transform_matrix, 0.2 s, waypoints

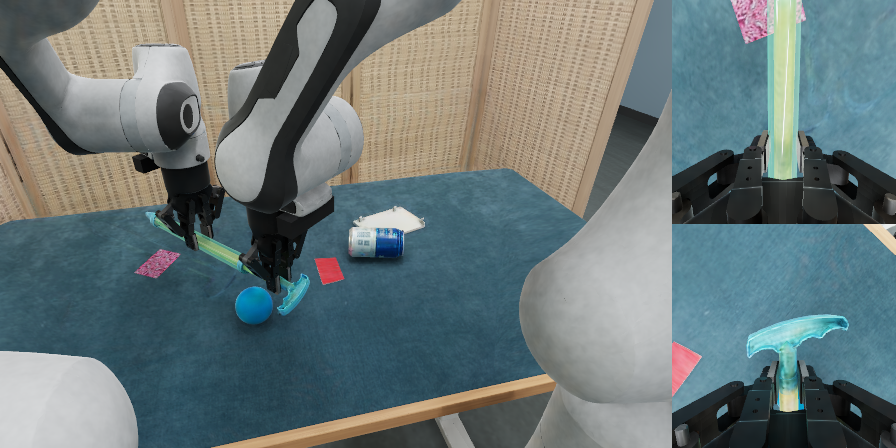R 375 10 113, -1 0 -100, -63 78 1, 16. L 531 136 114, -1 0 -100, 63 -78 -1, 24. Camera -147 54 543, 82 -22 -53, -26 -97 0
right matrix: -0.779 -0.627 -0.010 0.375 -0.627 0.779 0.004 0.010 0.005 0.010 -1.000 0.113; gripper: 0.016
left matrix: 0.777 0.630 -0.008 0.531 0.630 -0.777 0.002 0.136 -0.005 -0.006 -1.000 0.114; gripper: 0.024

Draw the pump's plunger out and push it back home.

right matrix: -0.788 -0.615 -0.002 0.381 -0.615 0.788 0.001 0.018 0.001 0.002 -1.000 0.114; gripper: 0.000
left matrix: 0.783 0.622 -0.004 0.530 0.622 -0.783 -0.005 0.134 -0.006 0.001 -1.000 0.113; gripper: 0.000
